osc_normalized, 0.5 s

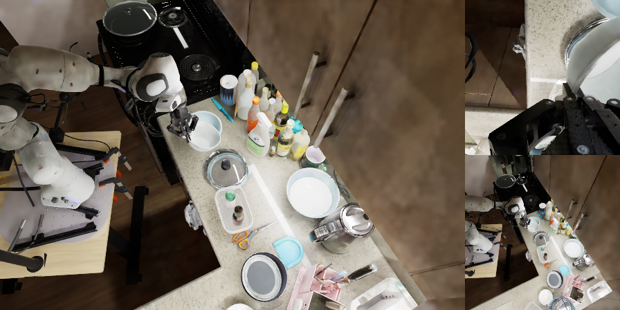R 511 79 155, 16 -43 -89, 91 41 -4, 5. Camera 620 -546 1185, 5 46 -88, 100 -9 2

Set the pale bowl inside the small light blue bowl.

[-0.087, 0.348, -0.087, -0.003, 0.004, 0.024, 1.00]
